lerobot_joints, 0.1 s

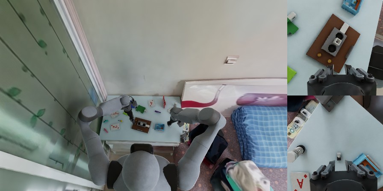R joints 50 59 -124 93 -65 30 -3, 491 -225 43, 11 9 -99, -63 77 0, 28. L joints -34 -61 95 -72 -61 42 54, 488 108 76, -24 -23 -94, -91 -29 30, 29. Camera -103 -24 1396, 56 3 -83, 3 -100 -2
{"right_j1.pos": 50.3, "right_j2.pos": 59.3, "right_j3.pos": -123.6, "right_j4.pos": 93.1, "right_j5.pos": -65.3, "right_j6.pos": 30.2, "right_j7.pos": -2.9, "right_grip.pos": 31, "left_j1.pos": -34.4, "left_j2.pos": -61.1, "left_j3.pos": 94.9, "left_j4.pos": -71.9, "left_j5.pos": -61.2, "left_j6.pos": 42.2, "left_j7.pos": 53.8, "left_grip.pos": 32}

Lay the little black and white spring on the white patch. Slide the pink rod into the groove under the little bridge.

{"right_j1.pos": 50.8, "right_j2.pos": 60.4, "right_j3.pos": -125.2, "right_j4.pos": 92.6, "right_j5.pos": -65.3, "right_j6.pos": 29.4, "right_j7.pos": -1.1, "right_grip.pos": 31, "left_j1.pos": -40.1, "left_j2.pos": -63.0, "left_j3.pos": 104.6, "left_j4.pos": -72.5, "left_j5.pos": -66.9, "left_j6.pos": 42.4, "left_j7.pos": 51.9, "left_grip.pos": 31}
